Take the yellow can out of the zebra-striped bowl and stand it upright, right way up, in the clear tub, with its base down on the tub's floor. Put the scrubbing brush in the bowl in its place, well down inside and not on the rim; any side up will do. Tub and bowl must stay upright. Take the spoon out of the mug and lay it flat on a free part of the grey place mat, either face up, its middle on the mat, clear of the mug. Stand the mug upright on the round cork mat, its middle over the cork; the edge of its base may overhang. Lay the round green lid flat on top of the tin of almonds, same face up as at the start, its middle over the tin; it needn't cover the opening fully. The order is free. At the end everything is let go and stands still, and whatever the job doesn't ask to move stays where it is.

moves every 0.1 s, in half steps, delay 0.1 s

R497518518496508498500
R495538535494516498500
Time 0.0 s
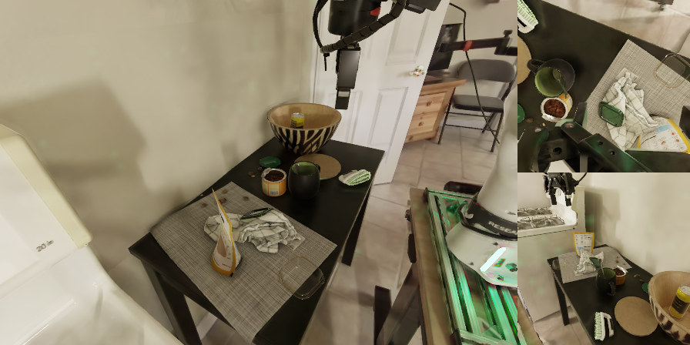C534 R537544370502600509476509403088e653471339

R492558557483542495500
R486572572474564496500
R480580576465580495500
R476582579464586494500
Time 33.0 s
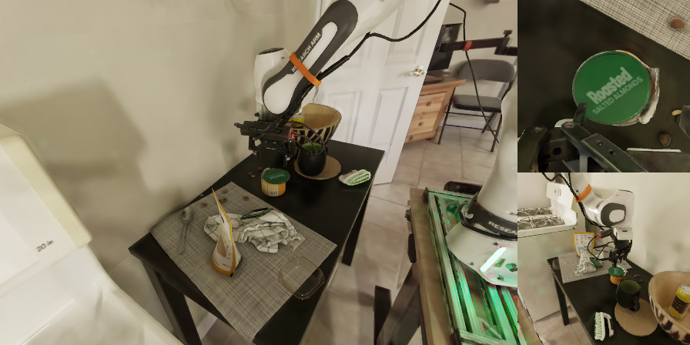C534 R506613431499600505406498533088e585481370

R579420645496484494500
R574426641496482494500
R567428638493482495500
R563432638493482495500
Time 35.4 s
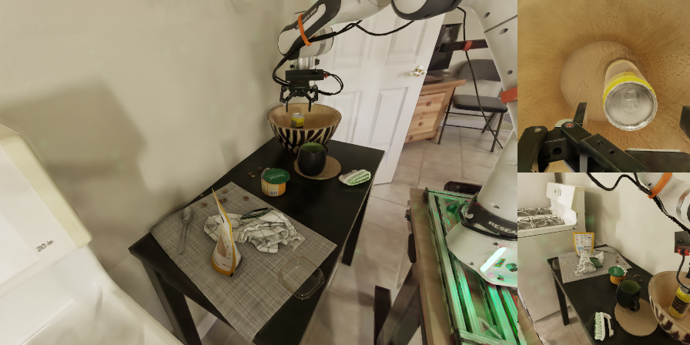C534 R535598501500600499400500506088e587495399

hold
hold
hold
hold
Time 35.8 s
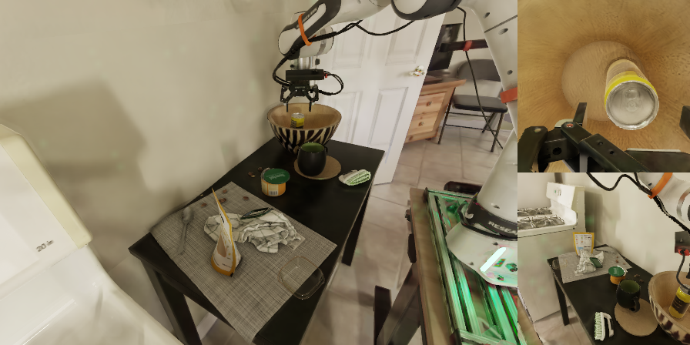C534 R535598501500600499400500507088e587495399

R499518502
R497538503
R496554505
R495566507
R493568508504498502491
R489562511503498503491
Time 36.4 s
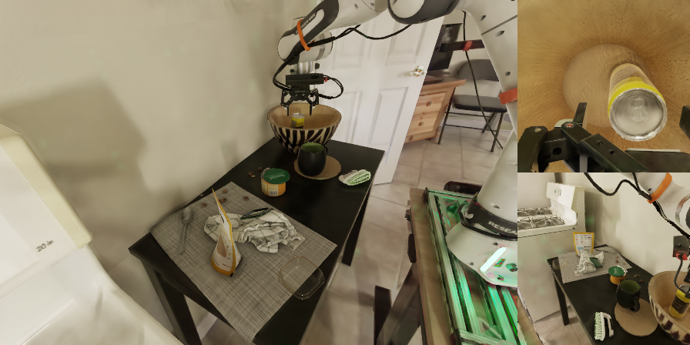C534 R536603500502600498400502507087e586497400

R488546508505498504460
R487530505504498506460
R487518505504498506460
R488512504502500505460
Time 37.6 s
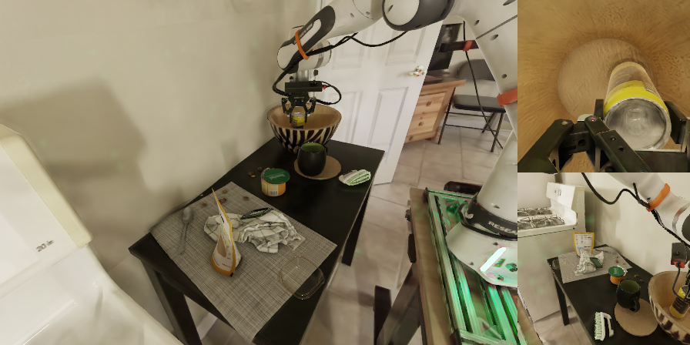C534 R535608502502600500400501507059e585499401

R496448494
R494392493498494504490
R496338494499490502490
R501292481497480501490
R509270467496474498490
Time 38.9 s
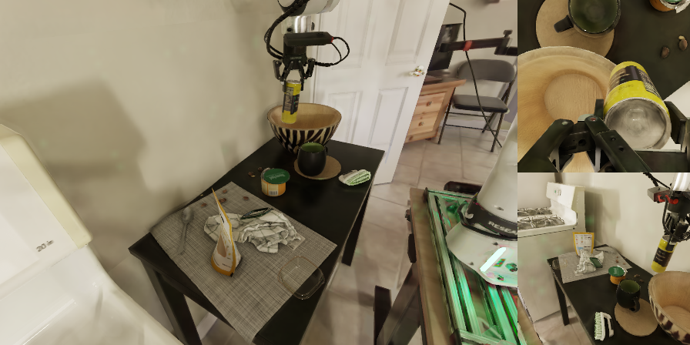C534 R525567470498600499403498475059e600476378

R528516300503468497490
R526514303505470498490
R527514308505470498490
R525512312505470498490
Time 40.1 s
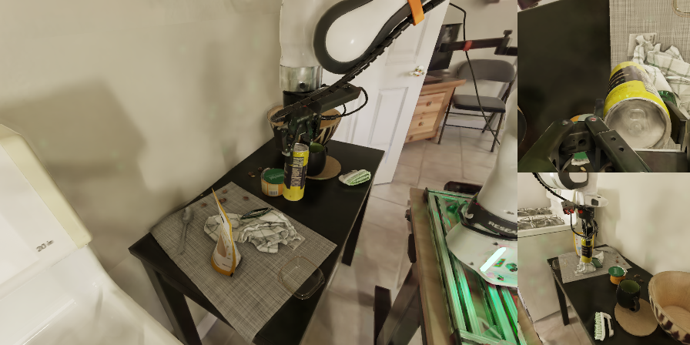C534 R519585384501600498426499433059e621467352

R502516330502472501490
R500516330502474501490
R497520337502474501490
R493526344502476501490
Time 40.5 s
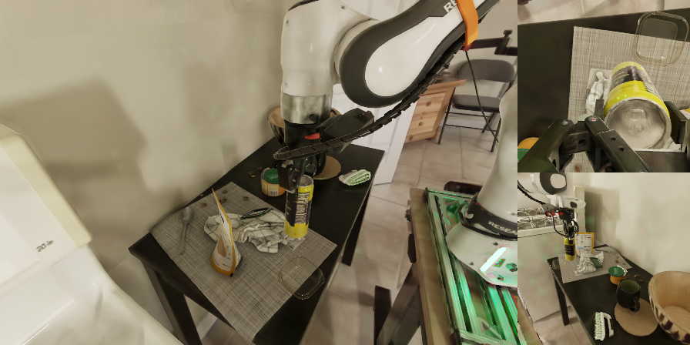C534 R518591356500600499437499422059e622467349

R493538380501484498490
R494548415501492498490
R495534459
R496518488
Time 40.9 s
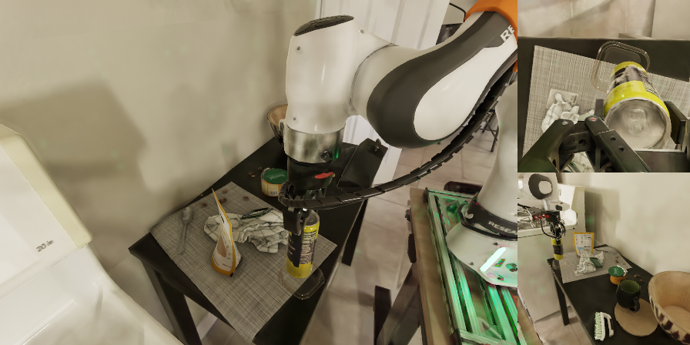C534 R517597337499600499445499417059e618467347

hold
R496490505
R498484506
R498484506
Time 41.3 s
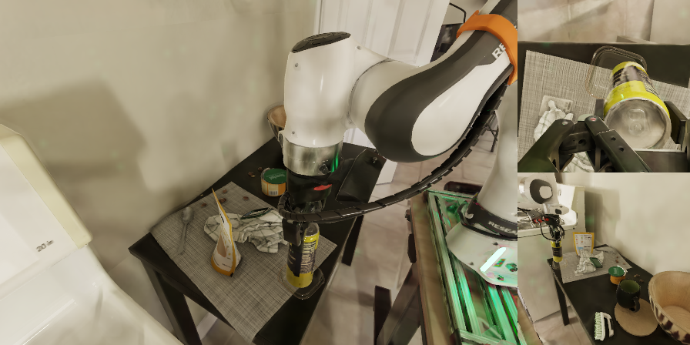C534 R517600335500600499445499417059e615467347

R498484506
R501488507
R506490507
R507494505
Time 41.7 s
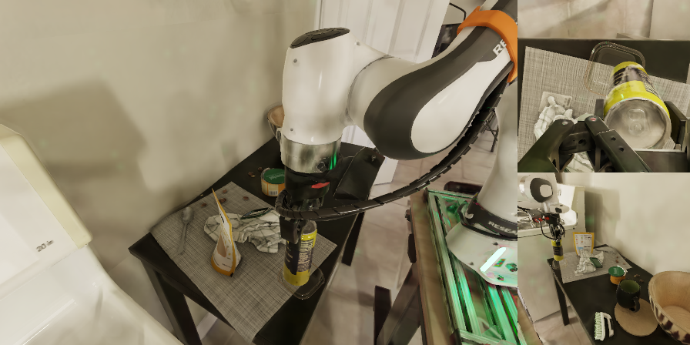C534 R516599336499600499444499417059e615467347

R506496502
hold
hold
hold
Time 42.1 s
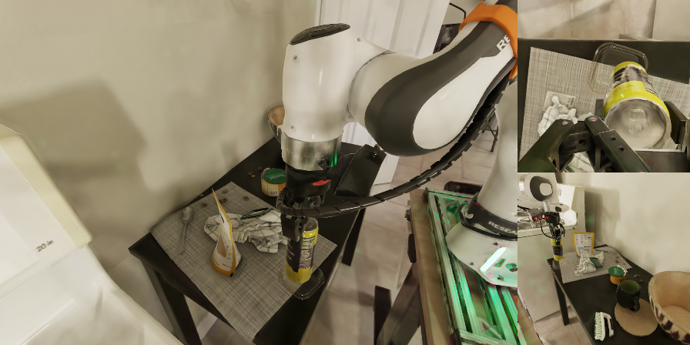C534 R517598336500600500445500417059e616467347

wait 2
R500516504509500495490
R501528509516500492490
R498542506515500491490
R493552495507500494490
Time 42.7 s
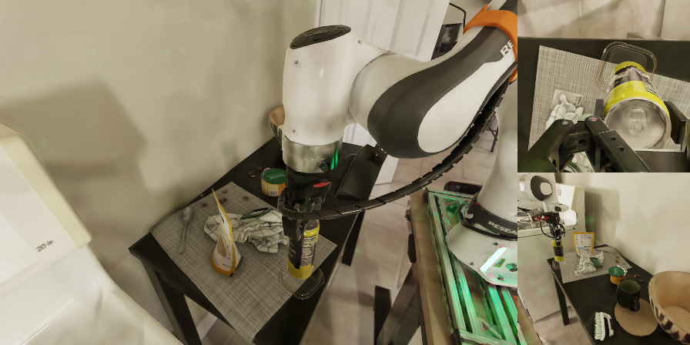C534 R518599338502600506445506417059e615467347

R491558490
R489560489
R486556488
R486550488
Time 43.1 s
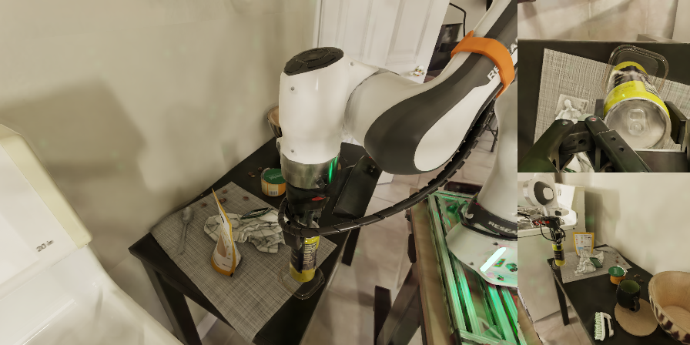C534 R519605339505600509445510417059e610468348

R486538488
R487526490
R487518490497498503529
R486514492497498503529
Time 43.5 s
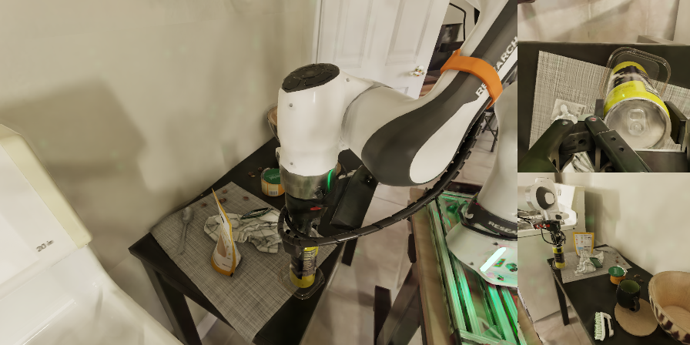C534 R519609338506599509445510417059e606469349

R486514492497498503529
R489516491497498503521
R494518493497498501511
R498518495
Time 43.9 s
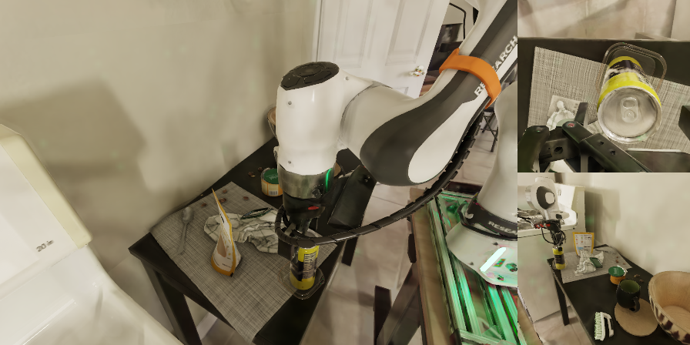C534 R517608338504600508445509417087e606469349

R501514498
R500508500
hold
hold
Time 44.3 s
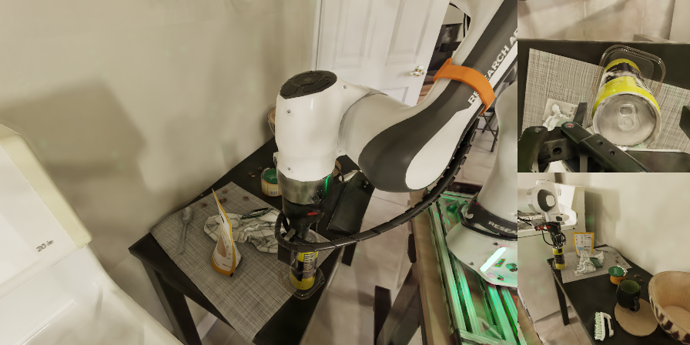C534 R517611337504600507445508417088e604470349

R499496502
R500496500
R502496501
R501468498
R501440498
R503414499
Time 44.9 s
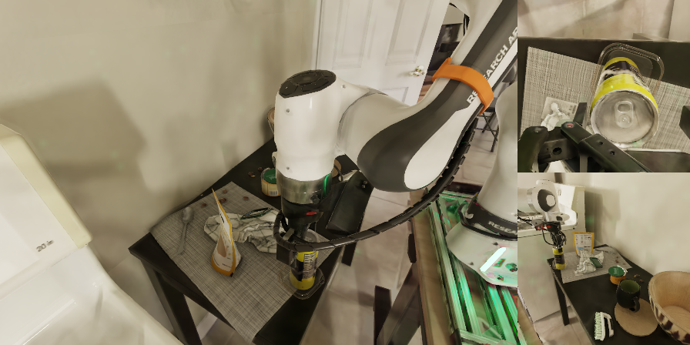C534 R516610337503600507445508417088e605470349

R510400497499496497500
R534416523497488497500
R556438549497482497500
R585472589495472496500
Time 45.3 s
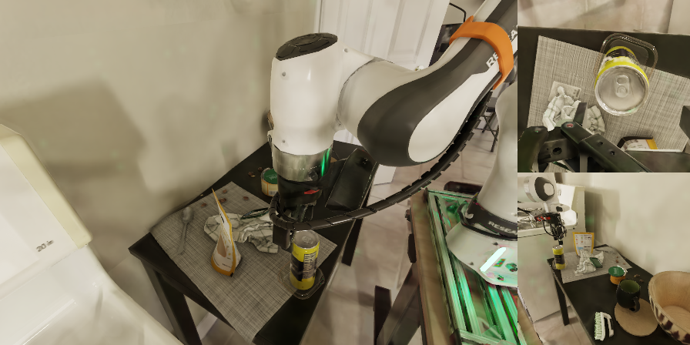C534 R515599338502600508448508415088e612468348

R609496620493466495500
R624512635493462497500
R628518636491458501500
R624522630490458503500
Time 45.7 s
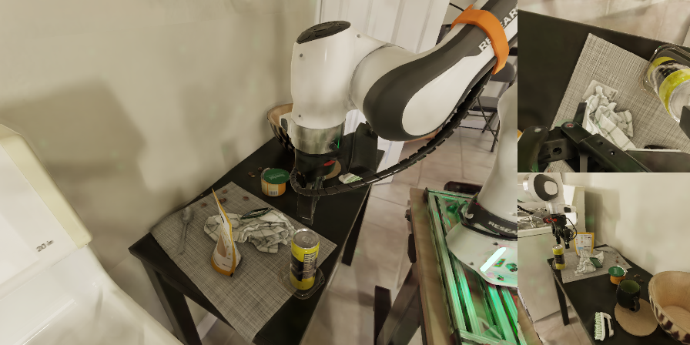C534 R526598357505600508464510407088e622467348

R621524627491456505500
R617524626491456505500
R614526629493454506500
R612526628493454506500
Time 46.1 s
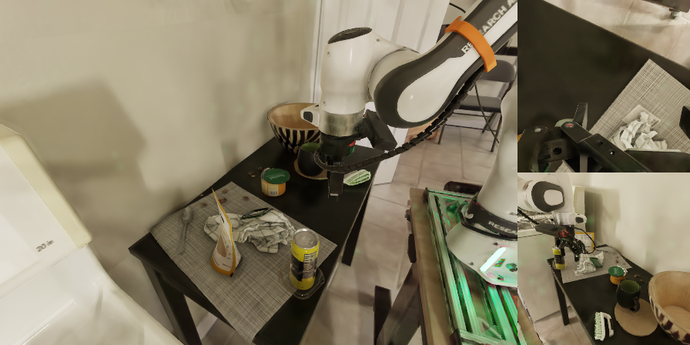C534 R542603378504600505485506401088e631467350

R610528627493454506500
R607530624494454504500
R605530623496454505500
R599532623496452505500
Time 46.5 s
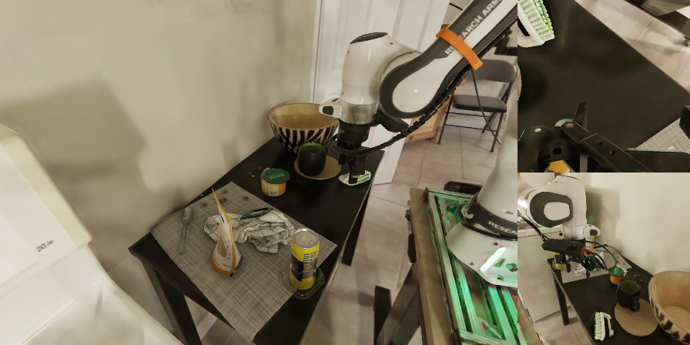C534 R558607400503600504507504400088e636467353

R596538624494452504500
R588546629495454502500
R580554636496454500500
R551558624496460498500
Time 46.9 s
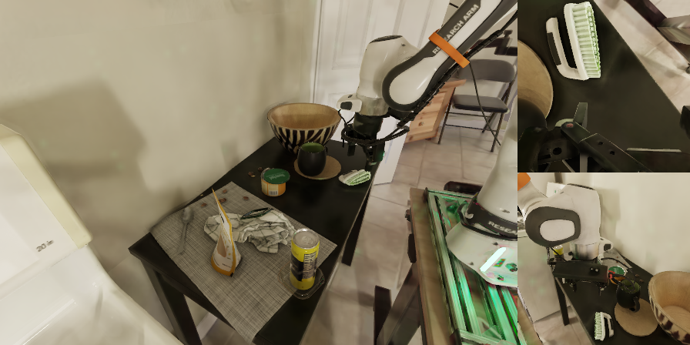C534 R573611419500600502530502405088e635467358

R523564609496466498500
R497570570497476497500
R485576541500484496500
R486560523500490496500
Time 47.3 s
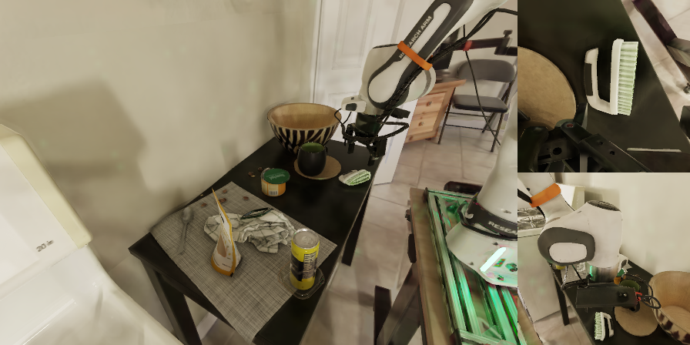C534 R578618433498600499545500411088e623468367

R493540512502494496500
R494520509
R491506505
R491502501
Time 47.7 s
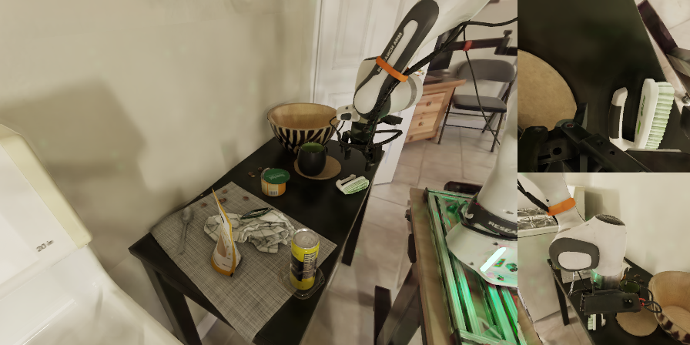C534 R578624436502600500548499412088e612470371

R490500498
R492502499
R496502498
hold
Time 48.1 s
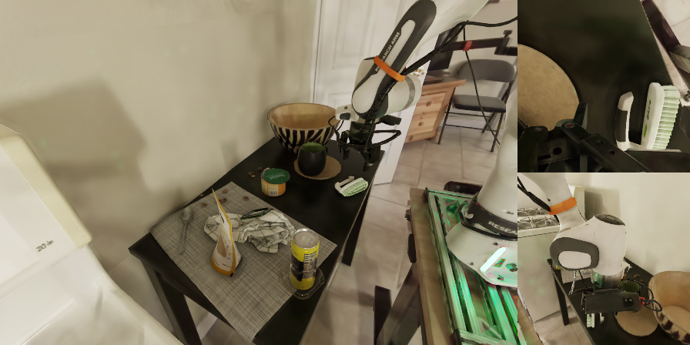C534 R577624435500600500548500412088e612470371

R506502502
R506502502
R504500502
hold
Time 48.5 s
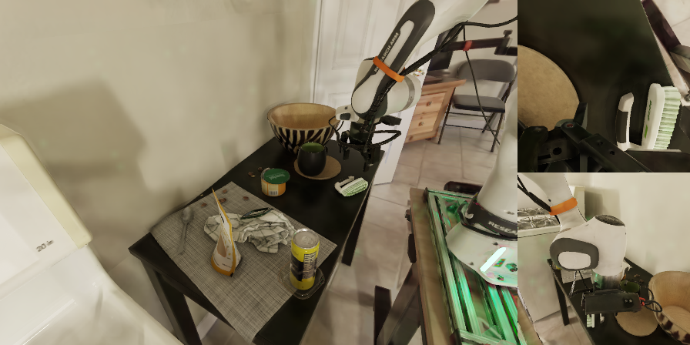C534 R577624436500600500548500412088e611470371

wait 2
R486496475500502500500
R477494452500504500500
R466496430500506500500
R464498414499508502500
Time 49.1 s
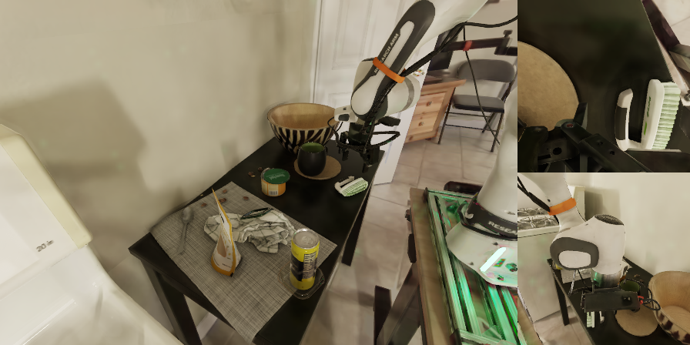C534 R575624434501600500547500412088e611470370

R472496430499506502500
R483492452500504504500
R494490474
R499488482
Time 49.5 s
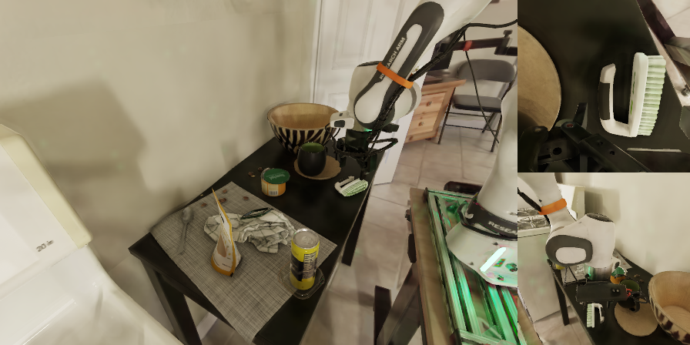C534 R571626426502600500546499411088e612470369

R500488485
R500488485
R499490487
R501492492
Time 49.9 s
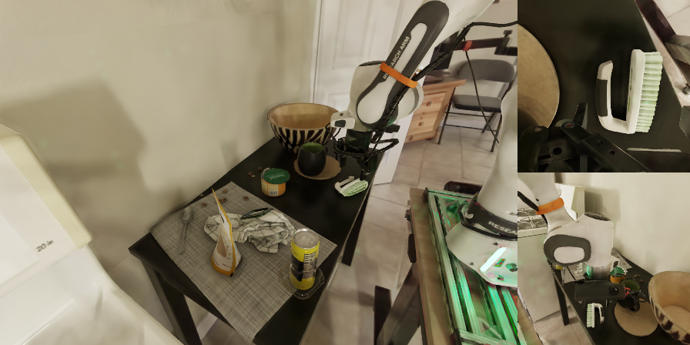C534 R571625425501600500545500411088e613469368

R502496496
hold
hold
R501504503
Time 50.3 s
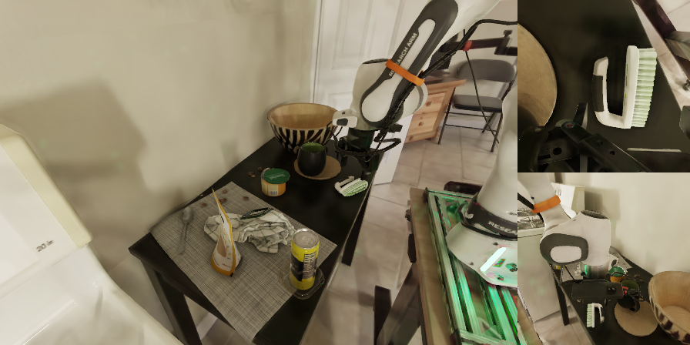C534 R571624424499600500545500411088e616469367

R501504503
R501504503
R501504503
R501504503
R501504503
R501504503
R499522508
R497540514
R497556514
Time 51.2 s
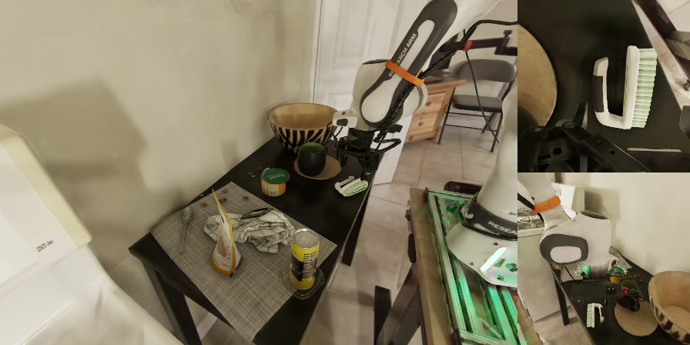C534 R571624424499600500544501410088e614469368

R498566516
R498566516
R497562518
R495552517
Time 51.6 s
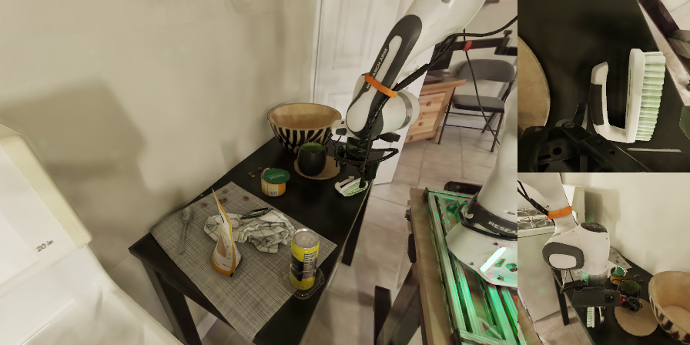C534 R571632423499600500544500410088e604472370

R493542517
R494526515
R492514514
R491506511499500502460
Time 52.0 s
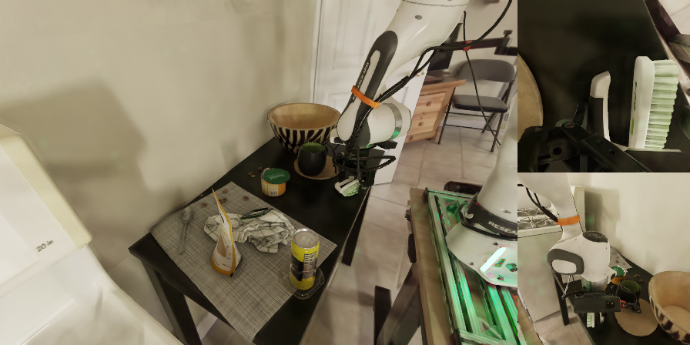C534 R572638424501600500545500410088e596476374

R491500511499500502460
R490500509499500502460
R492500510499500502460
R493500508499500502460
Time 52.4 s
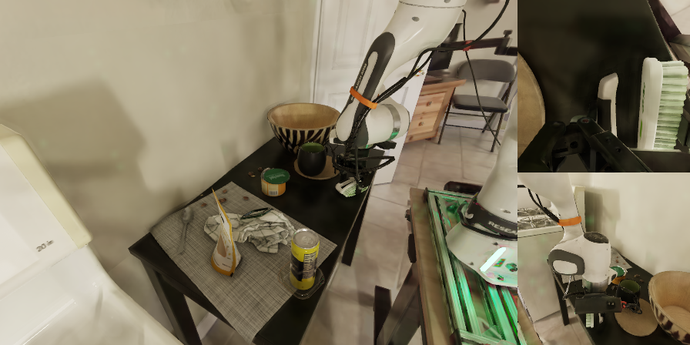C534 R572639425501600500544500410069e596476375

R494500504499500502460
R496502500498500499460
hold
R500500496
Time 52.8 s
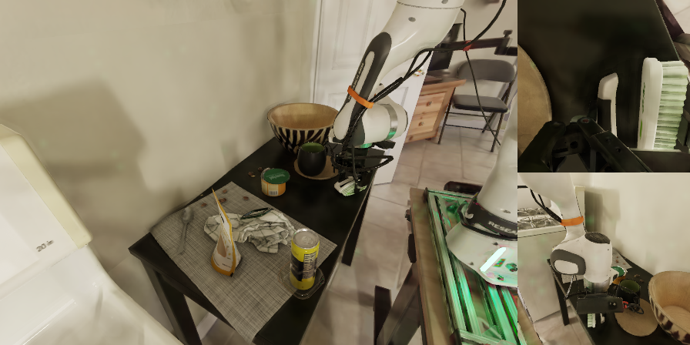C534 R571639426500600501544501410069e595477375

R500500496
R500500496
R502470496
R502438496
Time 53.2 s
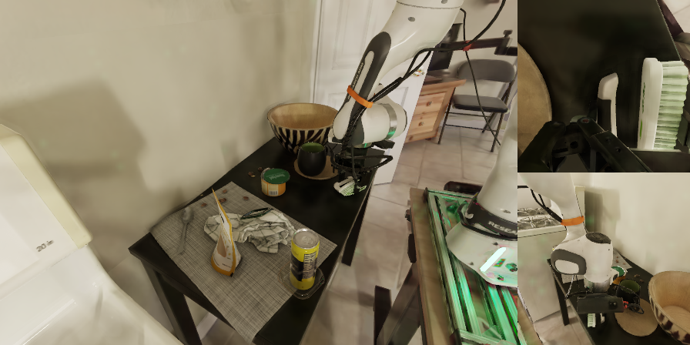C534 R571639426500600500545500410069e596476374

R499384497
R494338493500506504490
R489308495498508510490e763440439
R485290500497512512490e769458435
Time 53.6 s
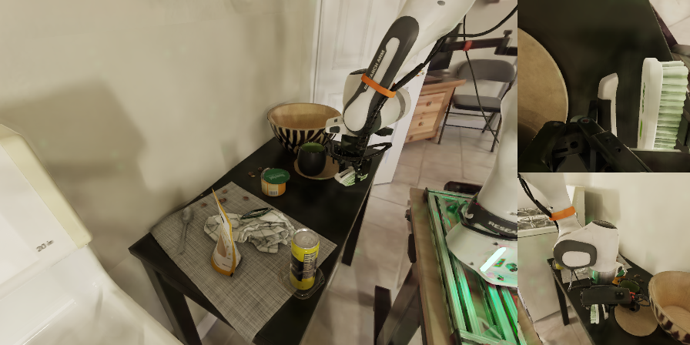C534 R571628429506600501546498411069e606472370

R475294535498512514490
R468312567501512513490
R461356605501510509490
R456396633501510503490
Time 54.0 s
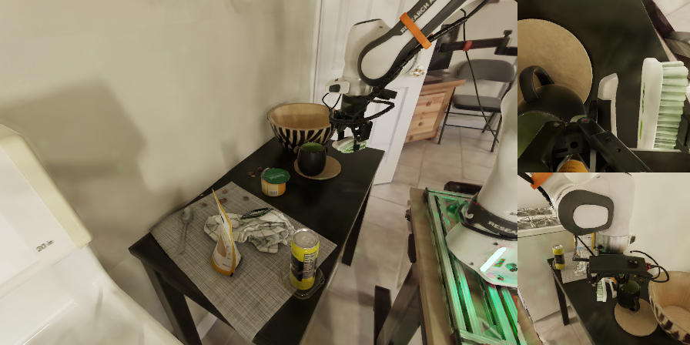C534 R566599436500600499541499409069e631468364

R446438653501508498490
R436468666500506496490
R432488677501504492490
R430498687502504490490
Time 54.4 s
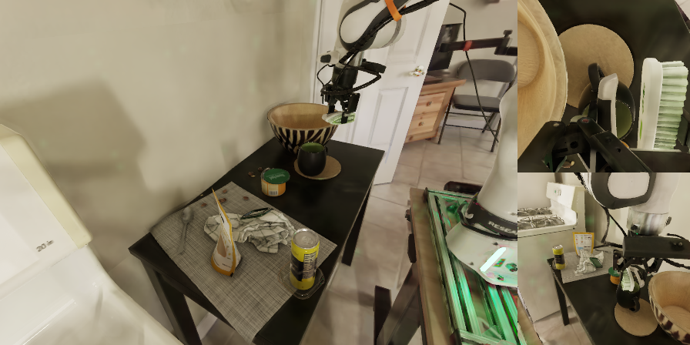C534 R560586456496600499536500407069e622469368

R430508692503502488490
R433516695502504490490
R439544691501504492490
R442570684500504494490
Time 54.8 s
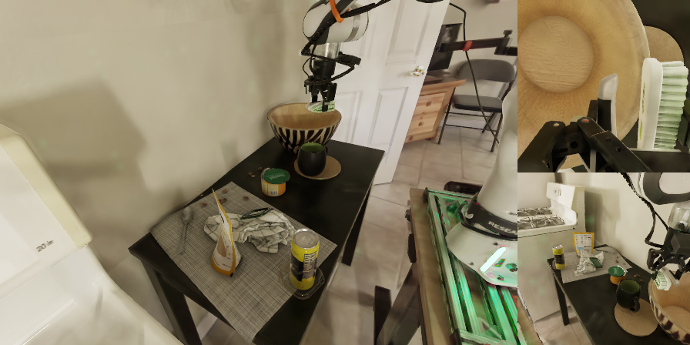C534 R549586480497600500533501406069e596478377

R451614657500504494490
R459644632500506496490
R472668595499506497490
R482674566500506500490
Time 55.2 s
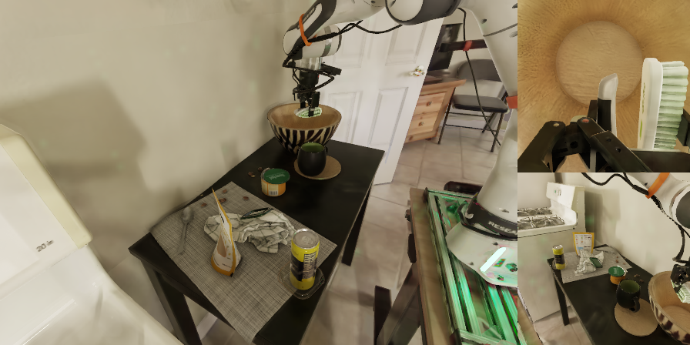C534 R543601499500600499531499405069e581495392

R489652549
R492626540505504504490e493574555
R495594535505502504490e502556544
R495570533504504506490
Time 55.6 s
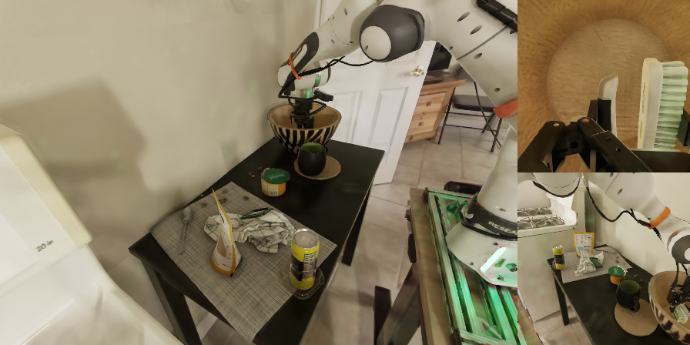C534 R541627503503600497530497405069e575510401

R498536532506504507490
R496512531506504507490
R495496528506504507490
R494490526506504507490
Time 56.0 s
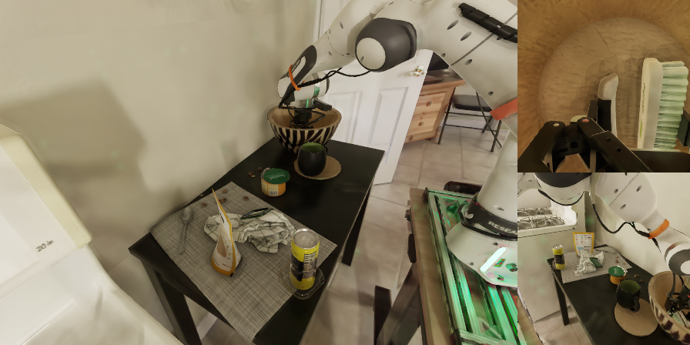C534 R541635503503600497530496405069e574515404

R496490524506504507490
R498492521504504506490
R500494517504504506490
R500494511
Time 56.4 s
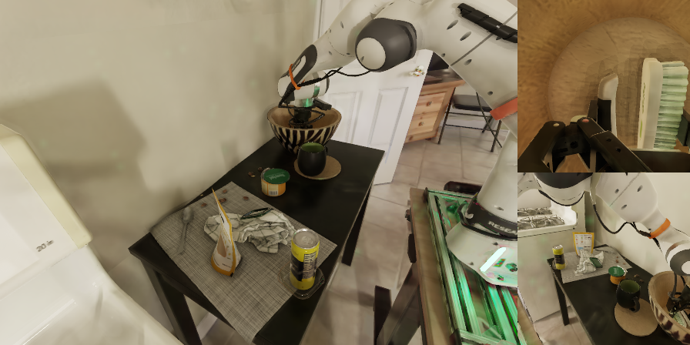C534 R541634506501600499530499404069e575515404

R500496504
R499496497
R498496495
R498496495
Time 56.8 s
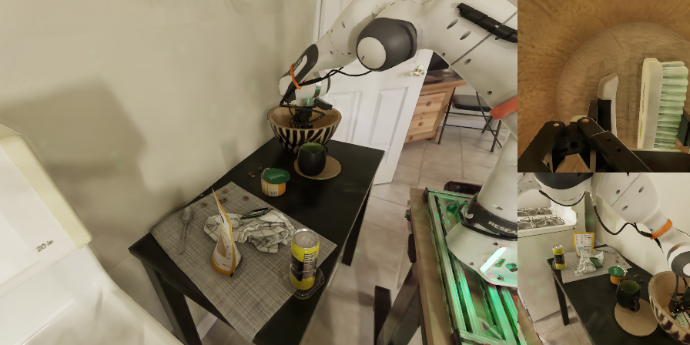C534 R541634507500600500529500404069e576515405

R500496496
R502496496
R502496496
R502498494
R502498494
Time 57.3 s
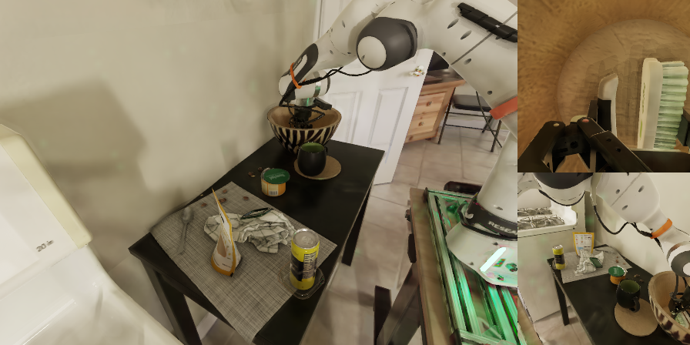C534 R540633507500600500529500404069e576515405

R504500495
R504500495
R504500495
R504504495
R502508494
R502508496499500497519
R499506497501500498519
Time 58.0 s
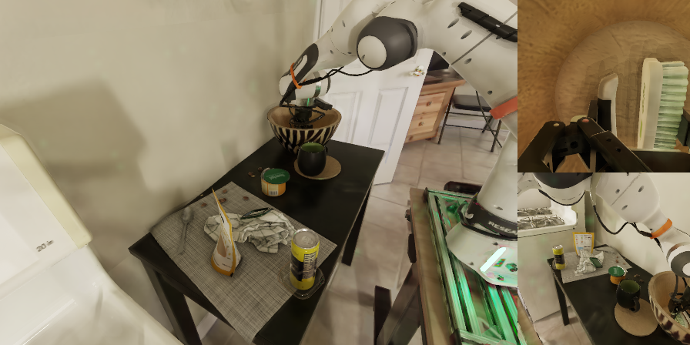C534 R541634507500600500528500404069e576515405

R498504499501500498519
R500504500501500498512
hold
hold
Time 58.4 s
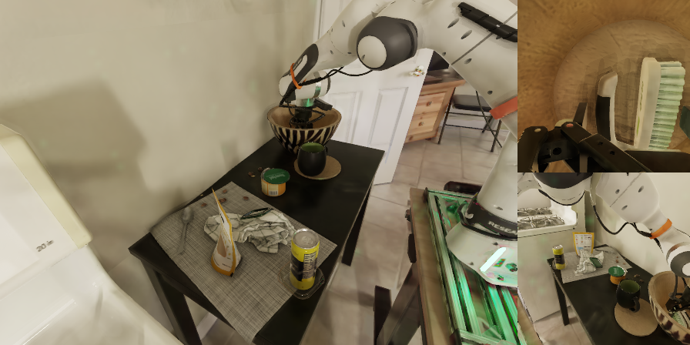C534 R541634506500600500529500404088e576515405

hold
hold
R501504503
R501504503
R503502503
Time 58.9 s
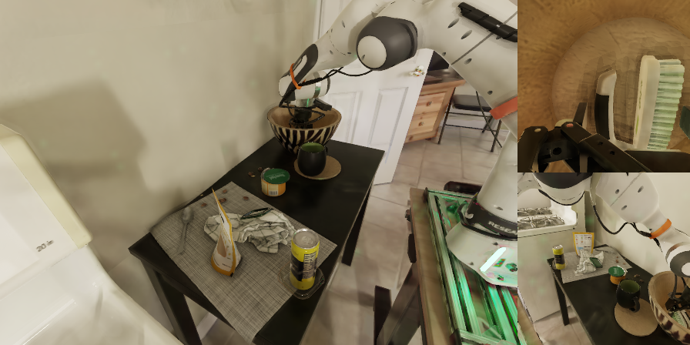C534 R540634506500600499528500404088e575515405

R503502503
R503476503
R503452503
R503404503
R502364501
R503334493
R505322487
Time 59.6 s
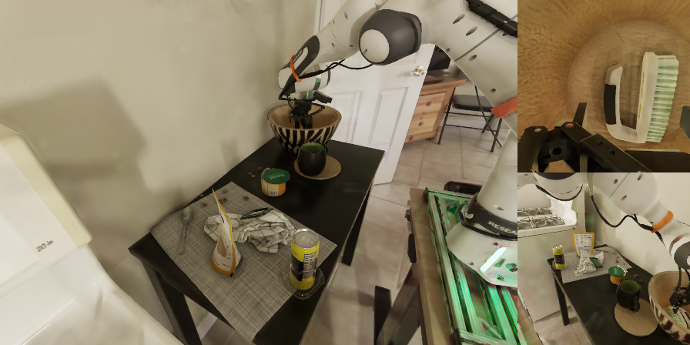C534 R540623508500600502528502404088e576511403

R509326484
R509334484
R508366486e537448483
R506394490e530464491
